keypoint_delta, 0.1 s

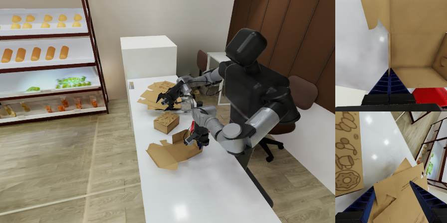R -51 792 1242, -63 77 12, -67 -61 43, 90. L 206 827 807, 0 100 0, -54 0 84, 3. Camera 879, 0 56 83, 100 -1 0

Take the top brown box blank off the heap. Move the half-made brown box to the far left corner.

R516483487446458539515495497 L500501500503500497498500504
